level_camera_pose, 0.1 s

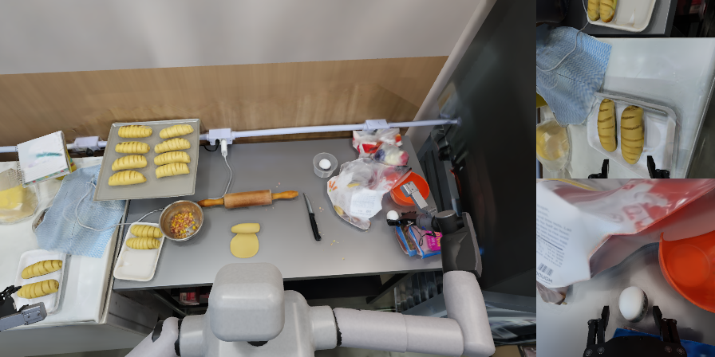R 498 1095 519, -21 86 47, 92 1 40, 62. L -757 993 201, -15 78 60, 20 62 -76, 55. Camera 1144, 0 84 54, 100 0 0
R625774380479586547592501540062 L311748300485578560520562424055

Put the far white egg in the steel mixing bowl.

R624778382479586546592501540063 L311748300485578561520562424055
